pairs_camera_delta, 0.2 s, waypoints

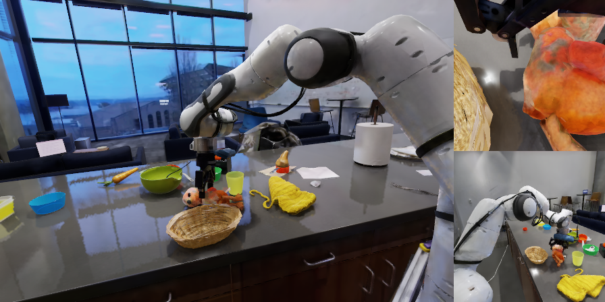R -77 169 832, 2 100 5, 26 -6 96, 88. Camera 424, -6 -97 -26

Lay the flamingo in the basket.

position x=-9 y=+14 z=+6 rotation rx=+0.2 ry=-0.1 rz=+1.2 grip=-1
